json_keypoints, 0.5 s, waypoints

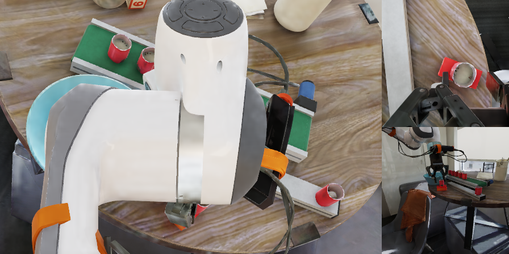R 496 -251 58, -19 -29 -94, -87 49 3, 54. Camera 298 0 711, 40 -34 -85, -14 -94 31
{"arm": {"points": [518.9, -216.1, 170.3, 528.6, -268.7, 56.6, 463.5, -232.5, 58.7]}}

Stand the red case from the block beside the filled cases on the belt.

{"arm": {"points": [518.3, -220.0, 171.0, 527.3, -277.8, 59.8, 463.0, -240.3, 60.0]}}
